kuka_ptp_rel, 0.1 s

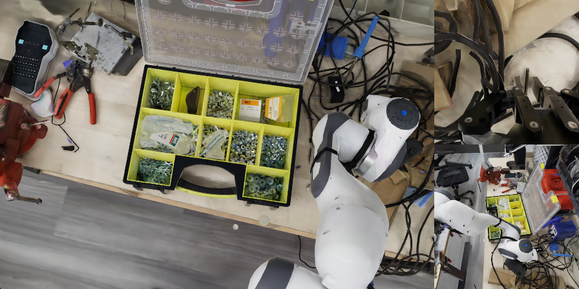R joints -17 51 -1 -82 2 134 -65, 690 -217 13, 0 0 -100, -72 69 0, 23. Camera 359 89 1247, 20 5 -98, 23 -97 0

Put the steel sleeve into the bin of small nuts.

PTP_REL {A1 -0.01, A2 -0.05, A3 0.02, A4 -0.04, A5 0.01, A6 -0.05, A7 -0.02}
GRIP(20.3)
